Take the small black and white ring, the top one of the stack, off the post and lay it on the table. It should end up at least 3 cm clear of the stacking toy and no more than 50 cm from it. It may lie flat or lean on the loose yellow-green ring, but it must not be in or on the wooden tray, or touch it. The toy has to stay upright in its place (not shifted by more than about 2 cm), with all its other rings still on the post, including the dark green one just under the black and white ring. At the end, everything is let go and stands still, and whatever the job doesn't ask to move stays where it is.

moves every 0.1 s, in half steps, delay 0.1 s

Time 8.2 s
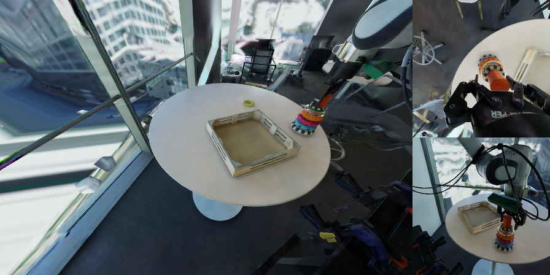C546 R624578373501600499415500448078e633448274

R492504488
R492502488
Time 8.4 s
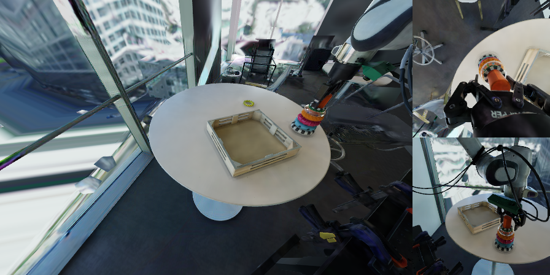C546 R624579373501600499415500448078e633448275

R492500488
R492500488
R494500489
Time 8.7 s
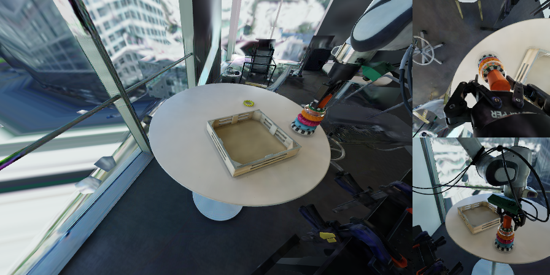C546 R624579373501600499415500448078e632448275

R498498490
R499496493
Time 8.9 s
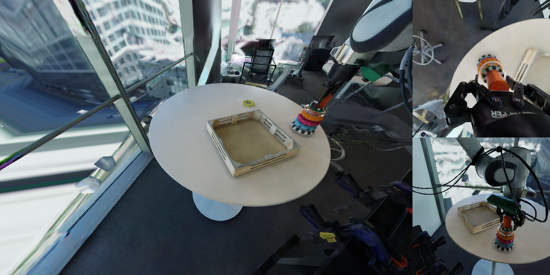C546 R623580372500600499415500447078e632448275

R501494494
R502492496
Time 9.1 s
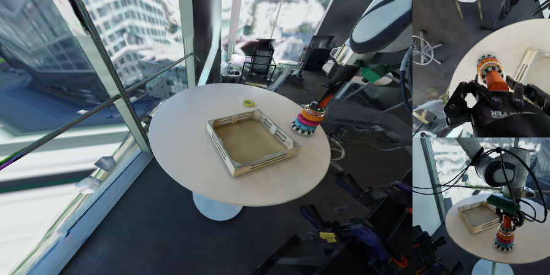C546 R623580372500600499415500447078e632448275

R501494498
R501496498
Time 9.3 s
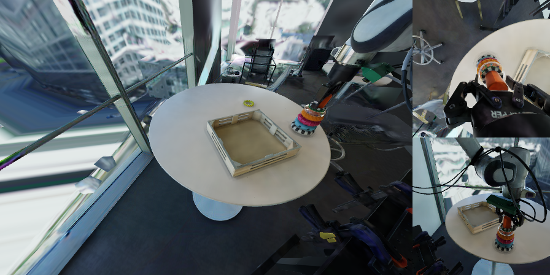C546 R623580372500600499415500447078e633448274

hold
hold
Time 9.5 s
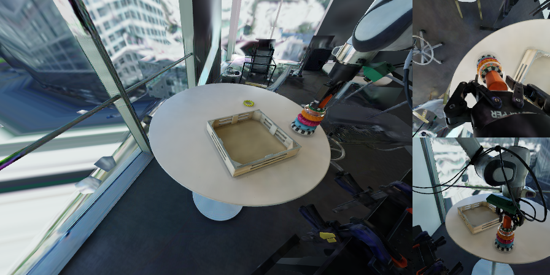C546 R623579372500600500415500447078e633447274

hold
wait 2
R501500503500500500460
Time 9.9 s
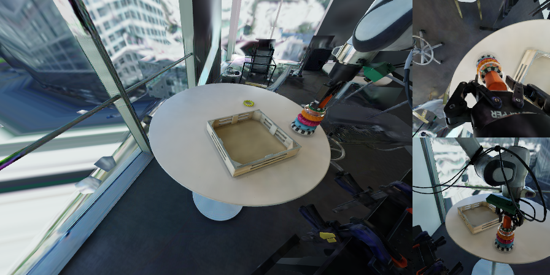C546 R623579372500600500415500447078e633447274

R501500503500500500460
R501500503500500500460
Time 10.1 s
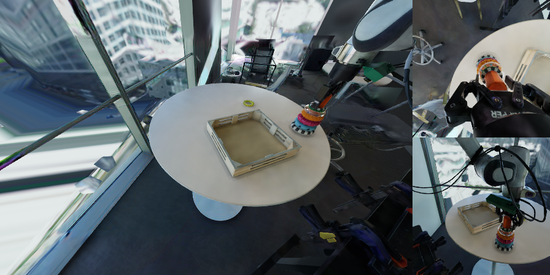C546 R623579372500600500415500447065e633447274

R499500502500500500460
R499500502500500500460
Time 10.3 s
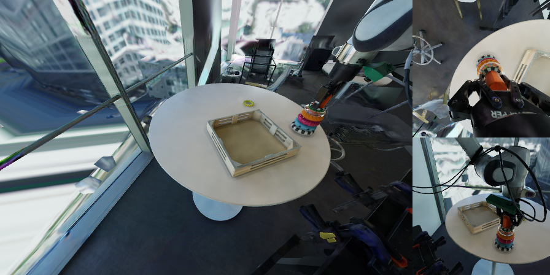C546 R623579372500600500415500447059e633447274

R499500502500500500460
R499500502500500500460
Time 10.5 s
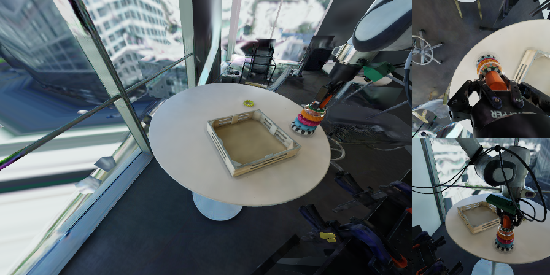C546 R623579372500600500415500447059e633447274

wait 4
R499468502
R499434502
R500388500
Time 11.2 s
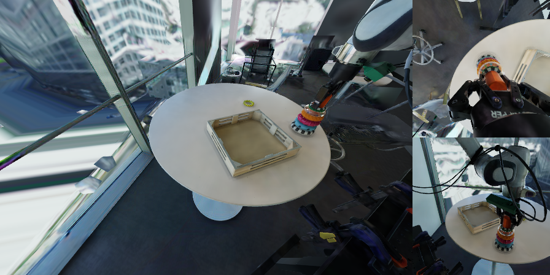C546 R623578372500600500415500447059e633447273

R502354496
R505380494
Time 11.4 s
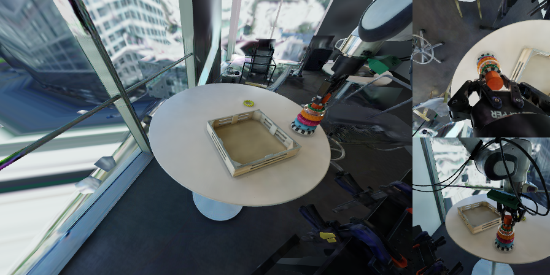C546 R622571373499600500415499448059e634445270

R510422492
R516470490498500495490
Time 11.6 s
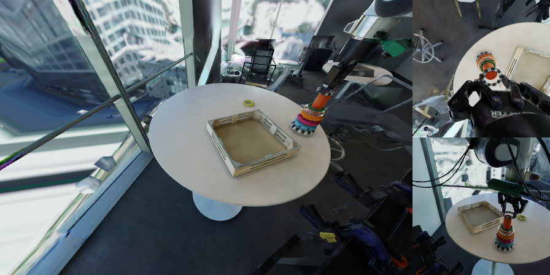C546 R621561373497600501415498448059e635442266

R518498490497500492490
R518508490495500491490
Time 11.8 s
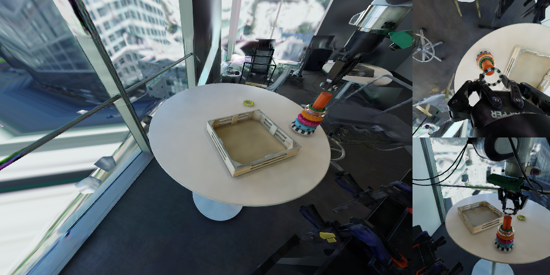C546 R621558373497600501415498448059e636441264

R514508493496500494490
R510504498
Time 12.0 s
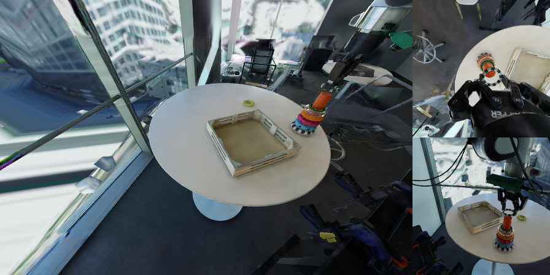C546 R622559372499600500415499448059e636441264

R505502503
hold
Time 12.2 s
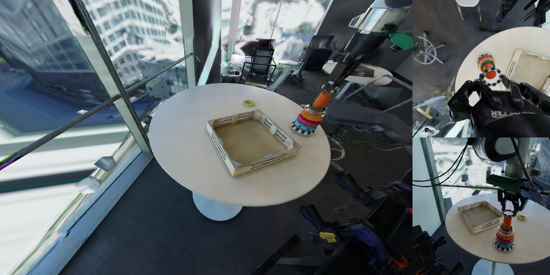C546 R623559372500600499415499448059e636441264

R497498503
R495498502
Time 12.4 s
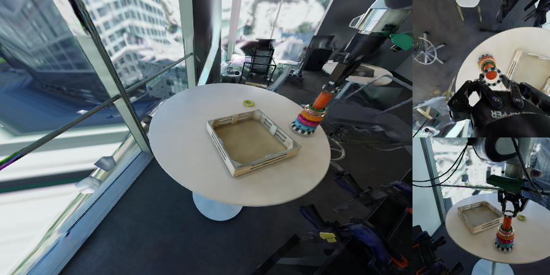C546 R624559372500600499415500448059e636442264

R495498502
R497498503
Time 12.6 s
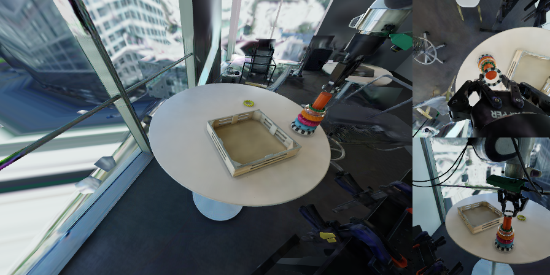C546 R623559372500600499415500448059e636442264

hold
hold
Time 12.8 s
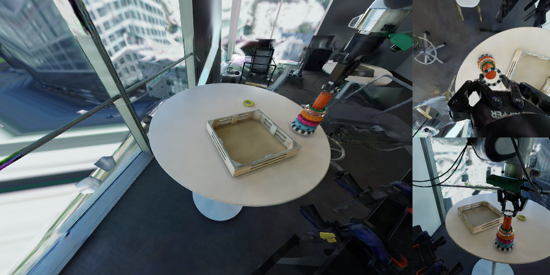C546 R623559371500600499415500448059e636442264

hold
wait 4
R486500525
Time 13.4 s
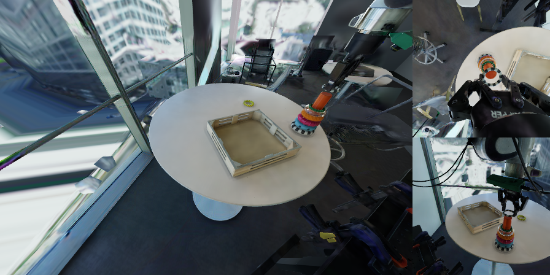C546 R623559372500600500415500448059e636442264

R473498549
R459498574
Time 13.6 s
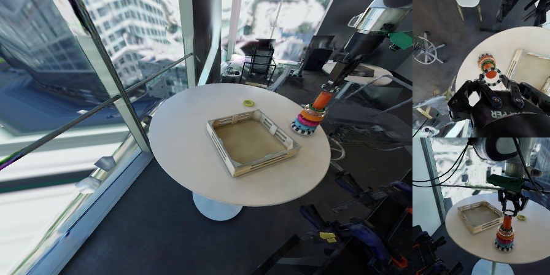C546 R623559373500600500415500448059e635442265

R451502587
R446506594
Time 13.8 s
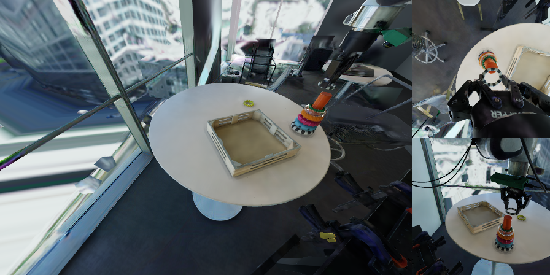C546 R621558378501600500415501448059e634444268

R455508574
R454512576
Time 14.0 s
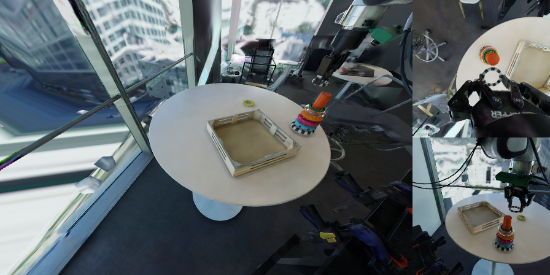C546 R617558385502600500415502447059e632448274

R451514579
R445514587
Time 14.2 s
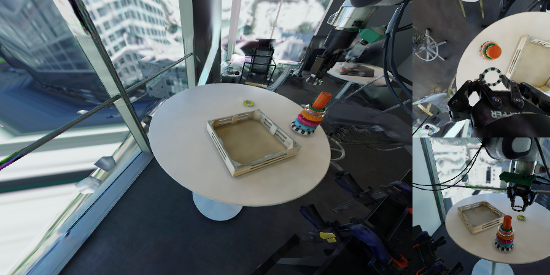C546 R615558388502600500415502447059e630450277

R452512570
R451526572
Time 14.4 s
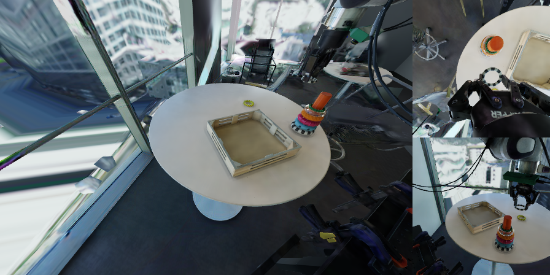C546 R612559394503600500415502447059e629454281

R451538572499500506490
R448548580499502506490
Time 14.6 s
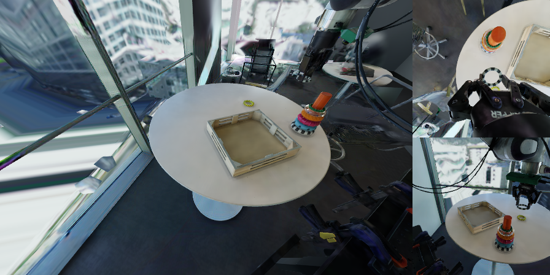C546 R610560398503600500415503447059e627458285

R455540563498502508490
R461554557498502508490
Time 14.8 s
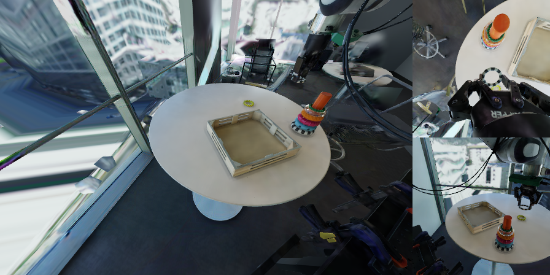C546 R607563403504600500415503447059e626463289

R464566549498502508490
R465580548498502508490
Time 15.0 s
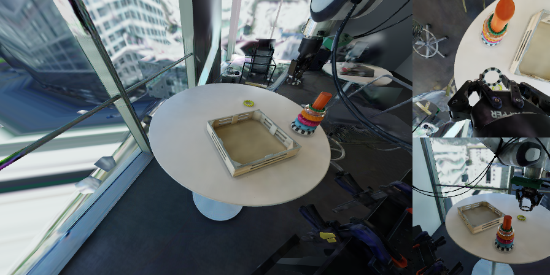C546 R605567406504600500415504447059e625468293

R470566537500502509490
R472572531499502511490
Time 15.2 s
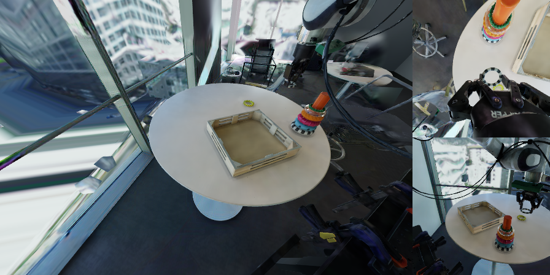C546 R604573409505600500415504447059e624472296

R477576527501502512490
R479584528501502512490
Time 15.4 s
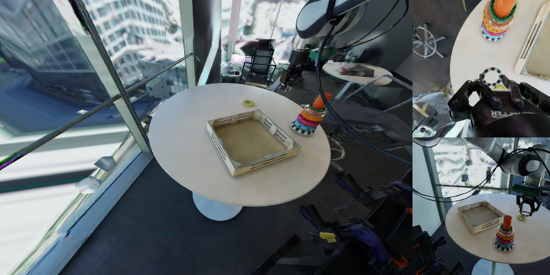C546 R603578410505600499415503447059e623477298

R482568525504502511490
R483574523504502511490
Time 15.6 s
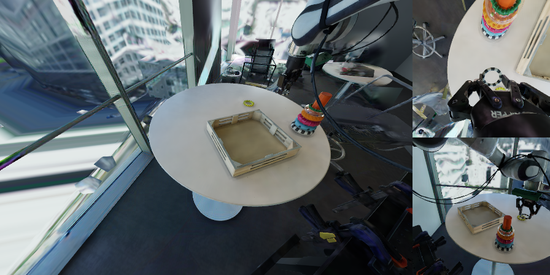C546 R602584411505600498416503447059e622480300

R484580521504502511490
R484584521503502512490
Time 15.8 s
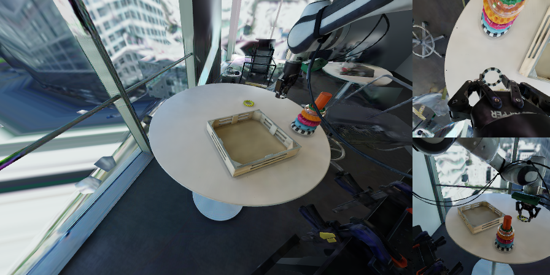C546 R602590411505600498416504446059e622484301

R485572519503504512490
R487566518503504512490
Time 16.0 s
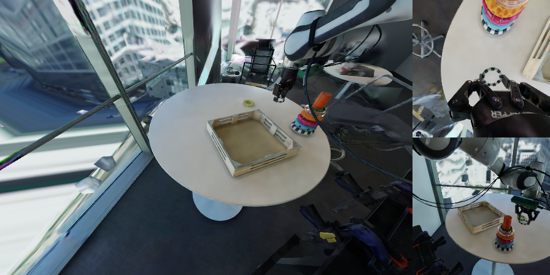C546 R602596411505600498416504446059e622487302

R487556518503504512490
R486548516503504512490
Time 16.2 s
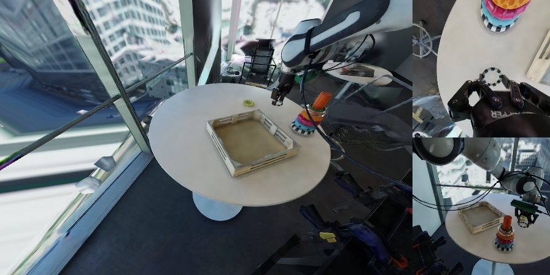C546 R602601412505600498416504446059e622491303

R486540516503504512490
R486534516503504512490
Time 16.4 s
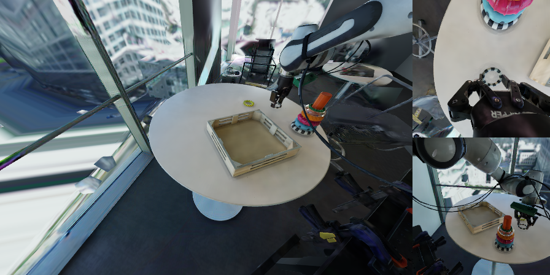C546 R602604412505600498416504446059e621493304

R487528514503504512490
R487524514503504512490
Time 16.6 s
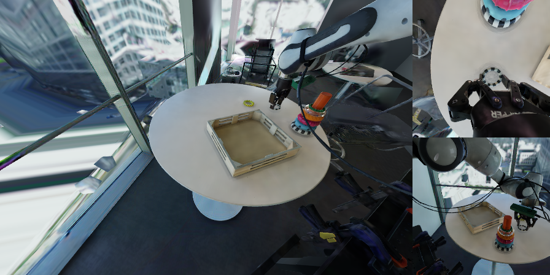C546 R602607412505600498416503446059e621495305

R488522512503504512490
R488522512503504512490
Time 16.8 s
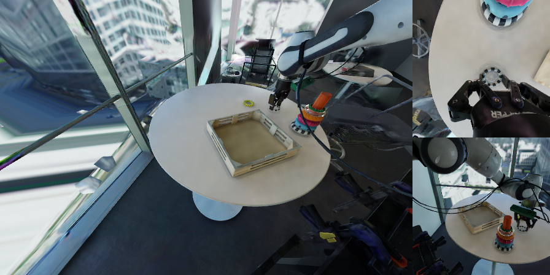C546 R602608412505600498416503446059e621496305

R488522512503504512490
R488518512503504512490
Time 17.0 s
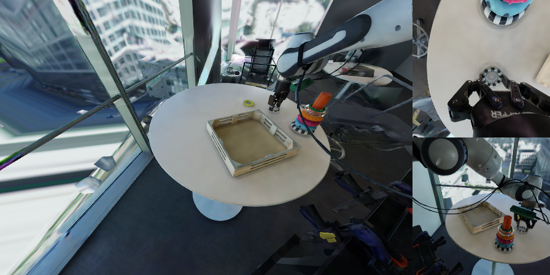C546 R602610412505600498416503446059e621497305

R490512513504504511490
R490506513504504511490
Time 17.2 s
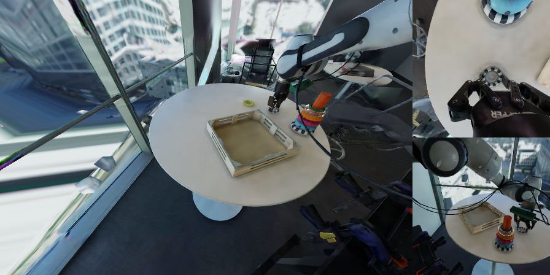C546 R602611412505600498416503446059e621498305

R488502512503504512490
R489502510503504512490
